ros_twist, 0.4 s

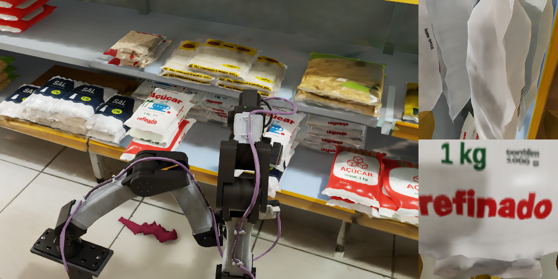R 373 -163 156, 49 -5 -87, -1 -100 5, 93. L 339 -160 70, 100 7 0, 0 0 -100, 75. Camera -507 -369 958, 72 28 -64, 36 -93 -1

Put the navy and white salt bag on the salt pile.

right_twist: {linear: {x: 0.010, y: 0.004, z: -0.029}, angular: {x: 0.00, y: -0.02, z: 0.01}}
right_gripper: {position: 0.093}
left_twist: {linear: {x: 0.045, y: -0.001, z: 0.001}, angular: {x: -0.01, y: 0.01, z: -0.02}}
left_gripper: {position: 0.035}
